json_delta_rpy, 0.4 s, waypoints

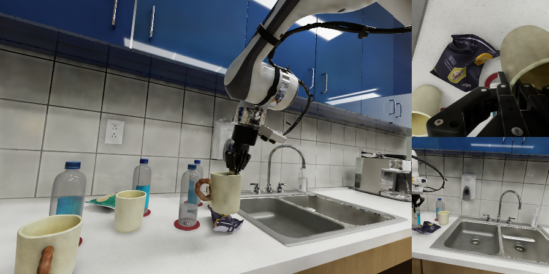R 475 145 183, 18 12 -98, -46 89 2, 9. Camera 32 441 271, 91 -40 6, -40 -91 8

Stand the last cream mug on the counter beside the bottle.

{"arm": {"position": {"x": 38.0, "y": 101.0, "z": -15.8}, "rotation": {"roll": 0.0, "pitch": -3.1, "yaw": -15.6}, "grip": 0.00}}
